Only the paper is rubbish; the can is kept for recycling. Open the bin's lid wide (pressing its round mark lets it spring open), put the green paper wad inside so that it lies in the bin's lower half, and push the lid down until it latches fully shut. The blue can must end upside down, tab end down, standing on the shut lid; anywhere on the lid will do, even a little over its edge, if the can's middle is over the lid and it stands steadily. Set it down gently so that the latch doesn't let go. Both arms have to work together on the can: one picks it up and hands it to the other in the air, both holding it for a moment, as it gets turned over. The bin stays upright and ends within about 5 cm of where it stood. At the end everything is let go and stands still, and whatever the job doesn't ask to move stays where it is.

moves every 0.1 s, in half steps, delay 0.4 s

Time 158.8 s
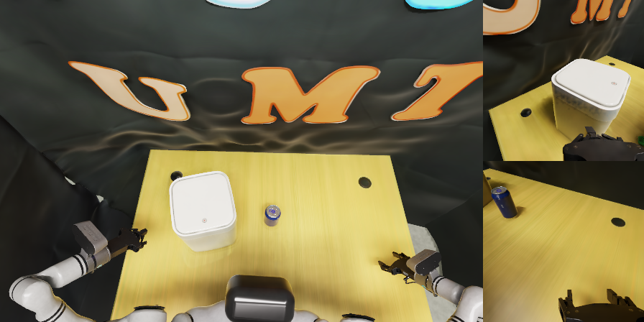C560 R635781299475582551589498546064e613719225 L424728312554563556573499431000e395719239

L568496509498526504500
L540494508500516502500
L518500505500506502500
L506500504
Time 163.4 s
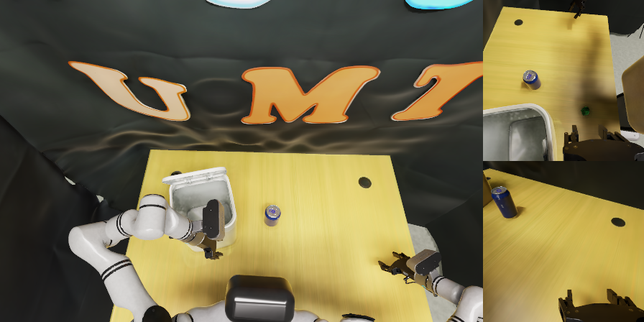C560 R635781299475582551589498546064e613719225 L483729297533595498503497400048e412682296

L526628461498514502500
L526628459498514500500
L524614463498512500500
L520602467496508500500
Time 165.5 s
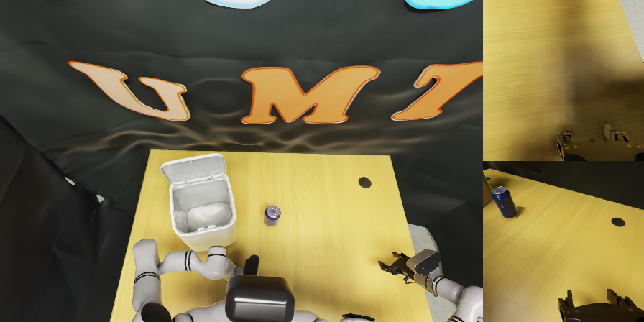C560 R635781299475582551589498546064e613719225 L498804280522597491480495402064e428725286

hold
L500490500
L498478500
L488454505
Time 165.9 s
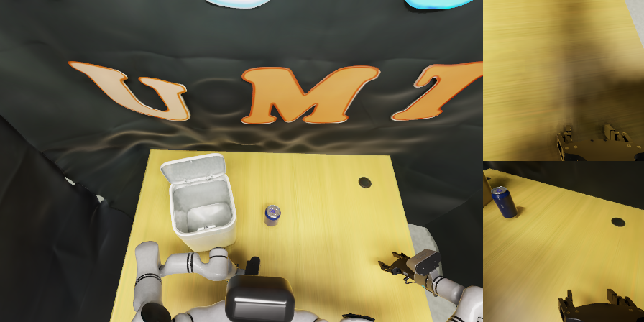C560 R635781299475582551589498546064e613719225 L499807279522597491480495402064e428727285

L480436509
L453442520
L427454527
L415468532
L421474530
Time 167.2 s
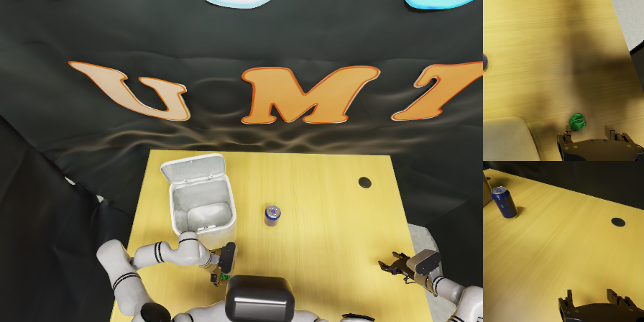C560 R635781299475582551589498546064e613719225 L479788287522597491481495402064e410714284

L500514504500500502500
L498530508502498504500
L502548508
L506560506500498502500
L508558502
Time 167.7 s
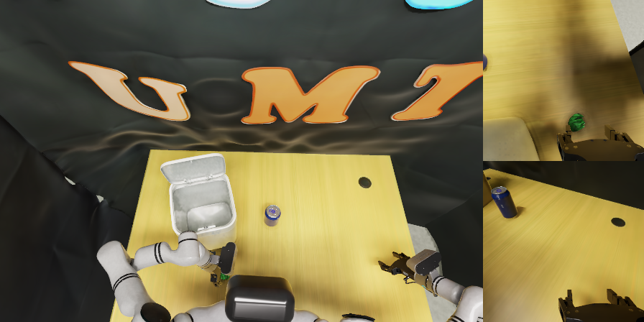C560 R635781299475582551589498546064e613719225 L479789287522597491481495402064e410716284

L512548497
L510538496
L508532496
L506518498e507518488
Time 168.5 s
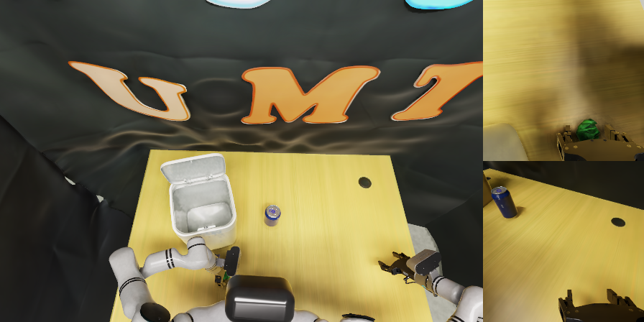C560 R635781299475582551589498546064e613719225 L481806288519598492481496402064e414723280

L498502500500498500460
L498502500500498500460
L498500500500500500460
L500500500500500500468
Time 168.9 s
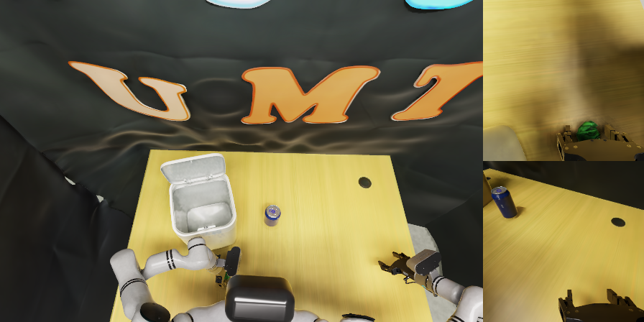C560 R635781299475582551589498546064e613719225 L481806288520598492481496402064e415725279

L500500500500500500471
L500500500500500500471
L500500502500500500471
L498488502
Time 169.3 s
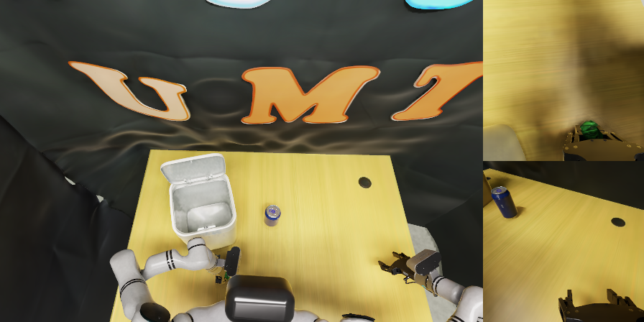C560 R635781299475582551589498546064e613719225 L481807288520598492482496402030e415725279

L496474502
L490442506
L484418509
L482396511502498502490
L482382511504496504490
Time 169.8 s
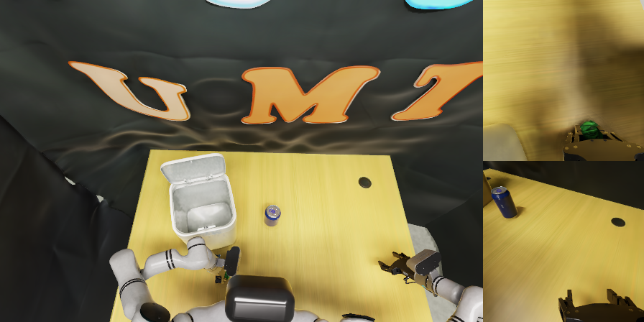C560 R635781299475582551589498546064e613719225 L481805288520598492482495402030e414723280

L485374513506496506490e510450544
L487374513506494506490e520444547
L490376510506496504490
L491374512506496504490
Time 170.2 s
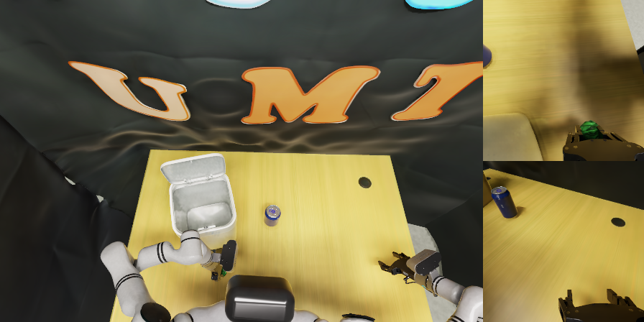C560 R635781299475582551589498546064e613719225 L479787289520598492485495401030e412716285

L489374517506496506490
L487374523508494506490
L484380543510490508490e502378510
L477388559510486508490e498380494
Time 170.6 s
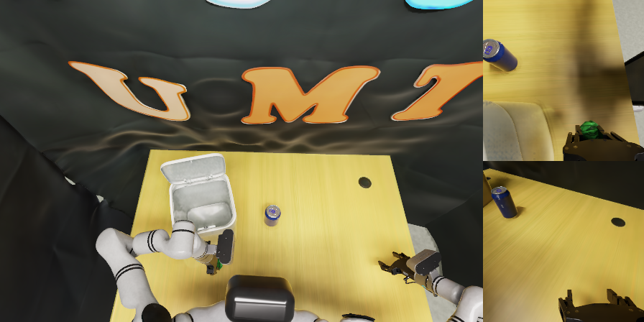C560 R635781299475582551589498546064e613719225 L477760292518598497491498400030e415702294

L470412587512480507490
L465436604514480509490
L461466616515478511490e504456492
L462486620513478511490e506464494
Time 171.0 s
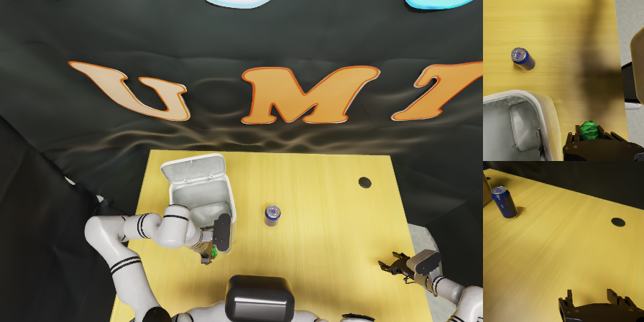C560 R635781299475582551589498546064e613719225 L474735298514599502497502400030e418680299

L465496610512480507490
L472502593510484506490
L483504563506488506490
L492502538504492504490
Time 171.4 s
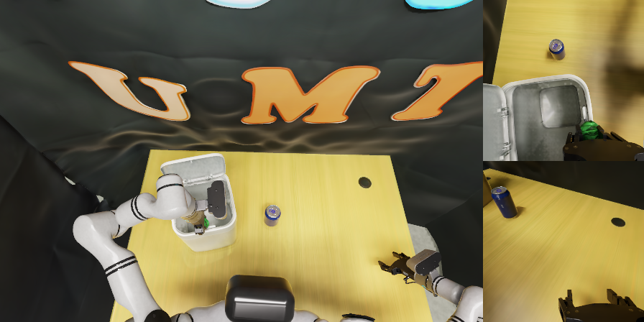C560 R635781299475582551589498546064e613719225 L467724320506599512511512401030e418669298

L499502516e500488496
L500502504e496490494
hold
hold
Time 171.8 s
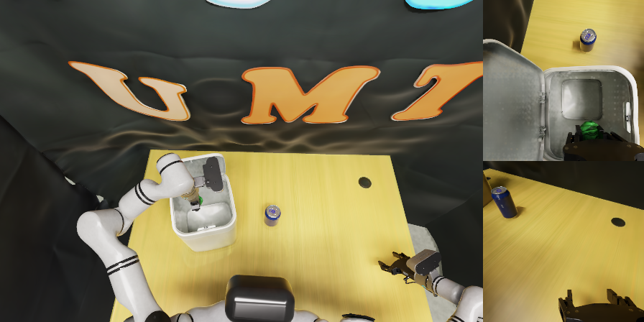C560 R635781299475582551589498546064e613719225 L461724337499598519521518404030e420667299

hold
L500512500
L500526500498502500490
L496564500494500500490
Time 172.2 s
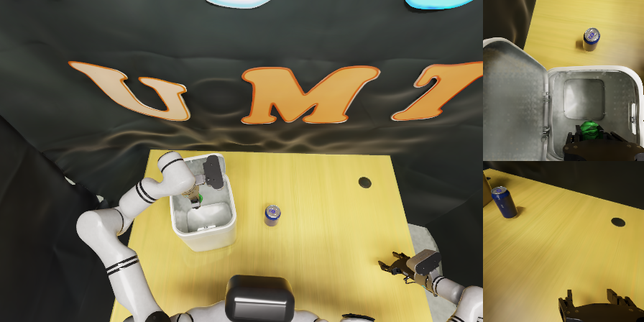C560 R635781299475582551589498546064e613719225 L461725338499598519522519404030e421666298

L496594498492500500490
L494616494490500500490
L496624496490500498490
L496626496490500498490
L498622496490500500490
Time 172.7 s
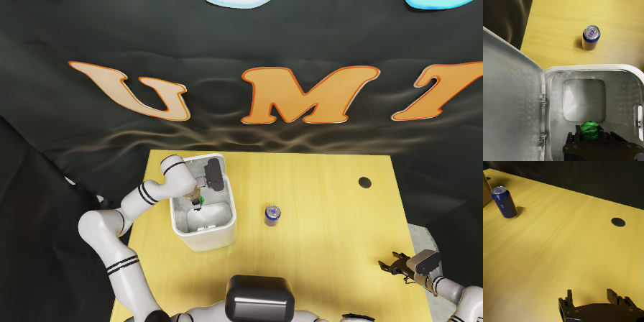C560 R635781299475582551589498546064e613719225 L461733338499598518521517404030e419670299

L498620496490500500490
L498620494490500498490e512582495
L498620494490500498490e516582491
L500622492490498498490
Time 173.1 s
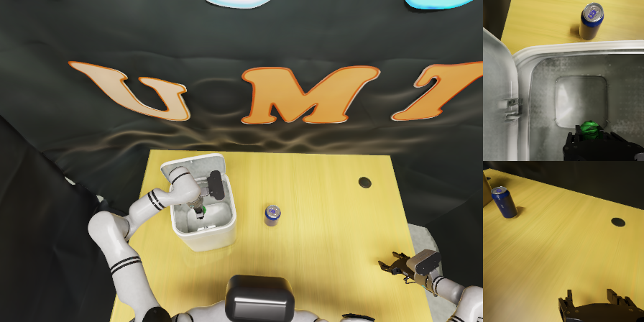C560 R635781299475582551589498546064e613719225 L460758338499599511521511403030e418684299

L500612494492498500490
L500604494492500500490
L504574494494500498490
L502548494
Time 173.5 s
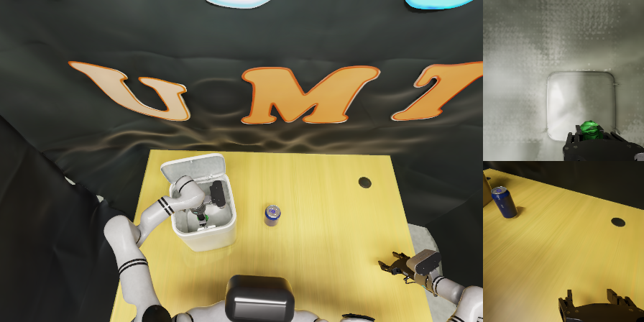C560 R635781299475582551589498546064e613719225 L459782338500600505521505402030e421698299

L500522498498500500529
L498508496498500500529
L500502498498500500523
L502502498500502500506
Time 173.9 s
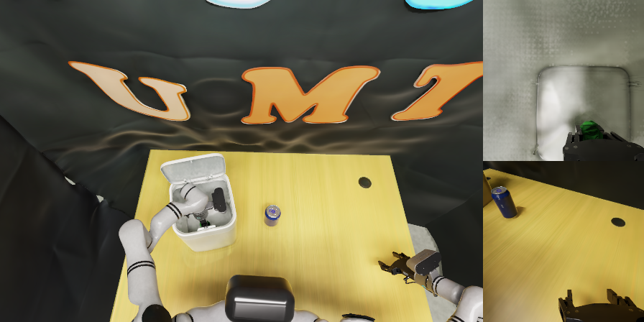C560 R635781299475582551589498546064e613719225 L459800338500600501522501402030e425707298

hold
hold
hold
hold
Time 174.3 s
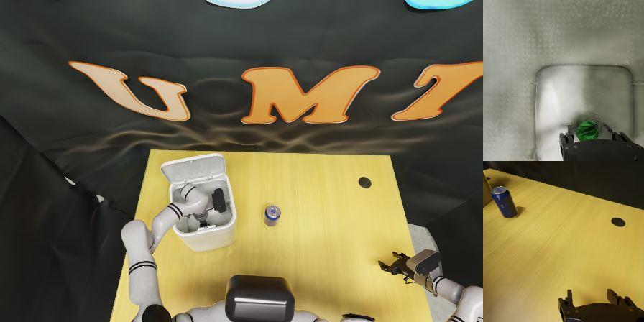C560 R635781299475582551589498546064e613719225 L459801338500600500522500402057e426708298

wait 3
L500486500
L500472500
L500438502504498500500
L502412504508500500500
L500386506510502502500
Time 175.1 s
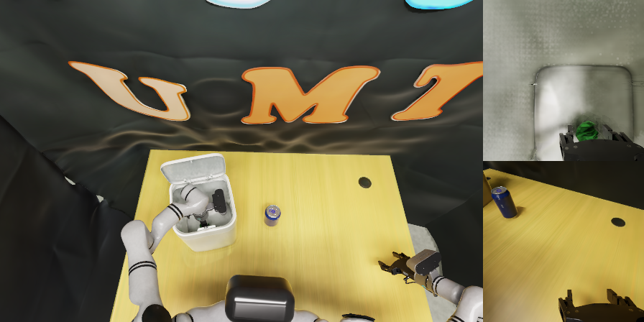C560 R635781299475582551589498546064e613719225 L459801338500600500521500402057e426708298

L498372504510500502500
L500364506510500502500
L498366504510500502500e492444506
L500364504510502502500e500446506
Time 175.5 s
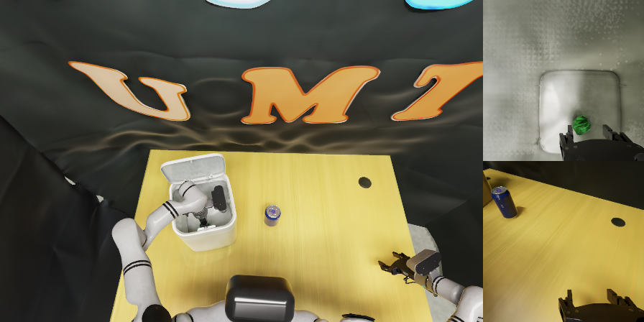C560 R635781299475582551589498546064e613719225 L460788337500600503522503402057e422702298

L500368502510500502500
L502366504510500502500
L502364502510502502500
L504366502511492487460
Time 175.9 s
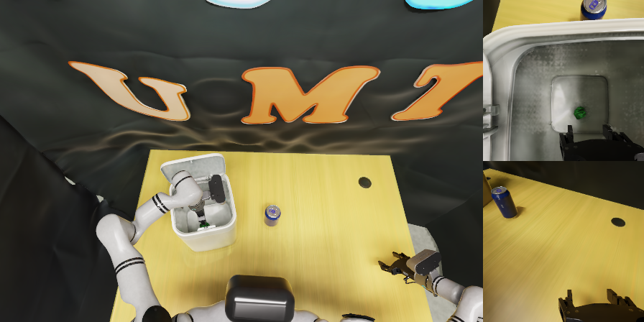C560 R635781299475582551589498546064e613719225 L460760338500599510522510403057e419689300

L504368500511484475460
L496382498508472462460
L498394496508464448475e427466443
L492398500507460444489e421476434
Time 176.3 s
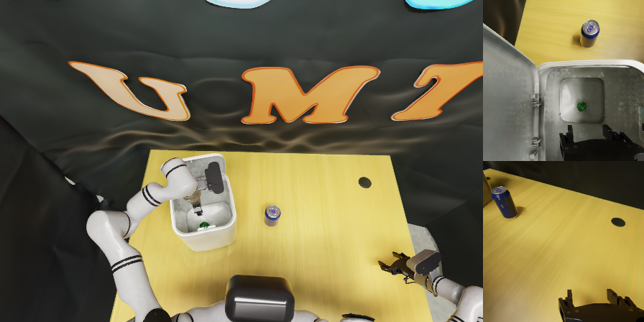C560 R635781299475582551589498546064e613719225 L462730338503598518524517404045e418675299

L492390504511456445500
L491384524518452455500
L490382541522450465500
L489404565523460477500
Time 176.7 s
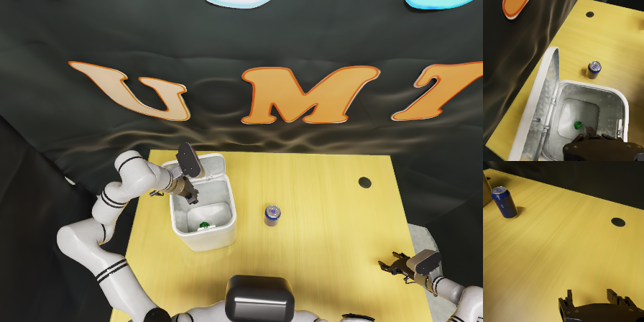C560 R635781299475582551589498546064e613719225 L462709337527593526548510413000e410667292

L484428583519470487500
L482464595510484492500
L483488601506496496500
L491530574
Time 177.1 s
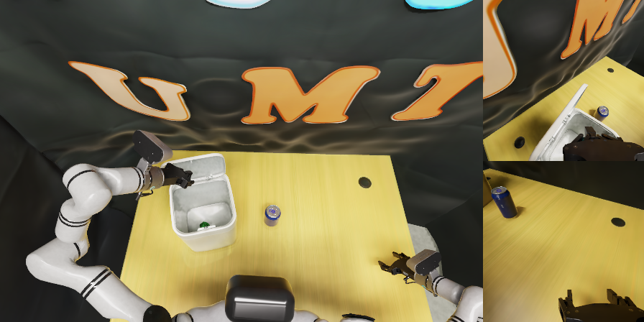C560 R635781299475582551589498546064e613719225 L461686344542577549576500435000e401663283

L504552546
L506564506498504500500
L509562476498506500500
L517544439500512500500e467546480
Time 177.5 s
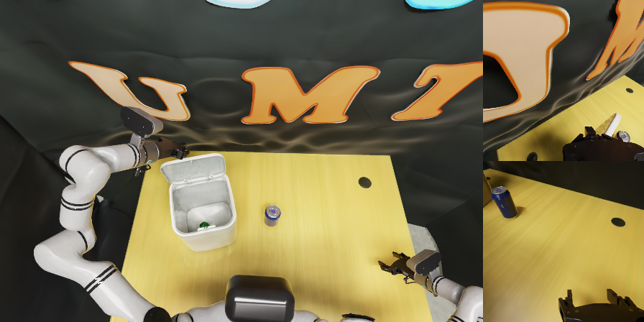C560 R635781299475582551589498546064e613719225 L457681363540571559583500444000e405662286

L520532415500514500500e465540474
L520536405498520500500
L518544405498524500500
L518554411498526500500
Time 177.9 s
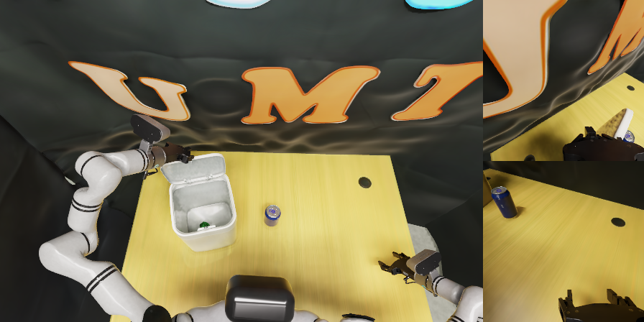C560 R635781299475582551589498546064e613719225 L459692361543570557580500440000e401671285

L518564415498528500500
L517574425498528498500
L515580433498528498500
L515584443498530498500
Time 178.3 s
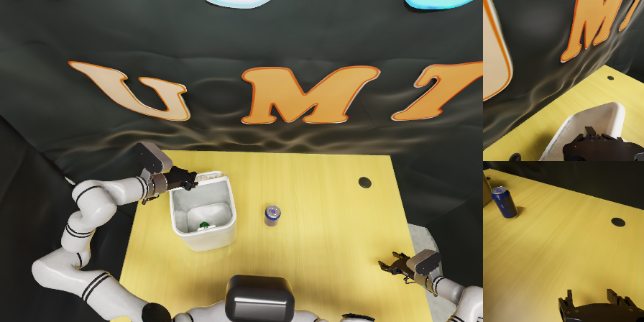C560 R635781299475582551589498546064e613719225 L464699344550570551571500429000e395679279

L514584451500532498500
L512580461498526498500
L509576470496522498500
L505554484498512498500
